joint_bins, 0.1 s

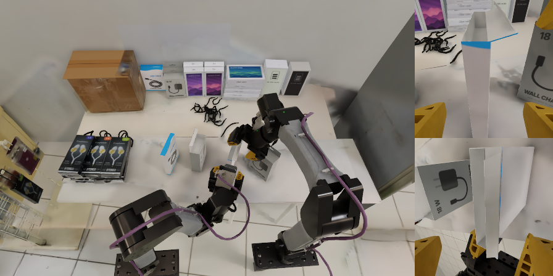R joints 8 91 81 -66 -29 37, 315 -104 188, 14 51 -85, -38 -76 -52, 69. L joints -63 98 27 54 -39 -12, 268 -66 110, 90 -37 -23, -38 -93 2, 60. Camera -85 29 895, 54 -3 -84, -7 -100 -1

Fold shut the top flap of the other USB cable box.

129 128 127 129 128 129 192 130 131 131 128 130 129 163
